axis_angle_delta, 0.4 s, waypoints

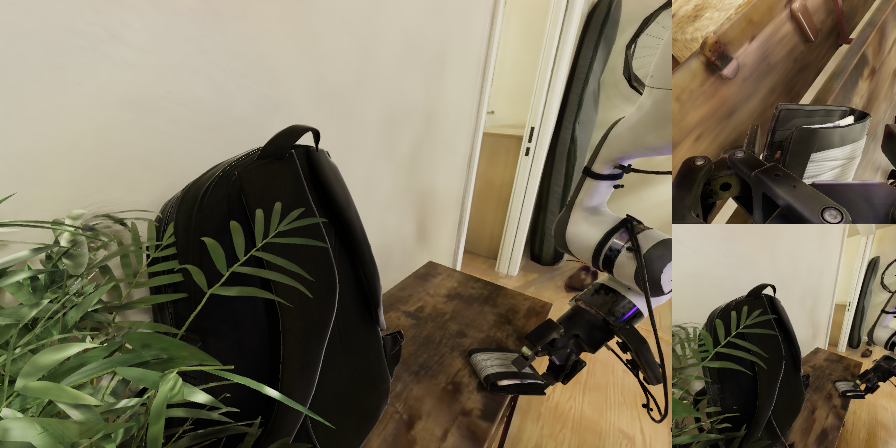R 424 -125 20, 44 60 -66, 40 53 75, 88. Camera 410 455 502, 58 -73 -37, -78 -63 2

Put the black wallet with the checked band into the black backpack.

position: 1.0 -0.1 0.1; rotation: -0.37 -0.03 -0.93 1.5; gripper: 5.3
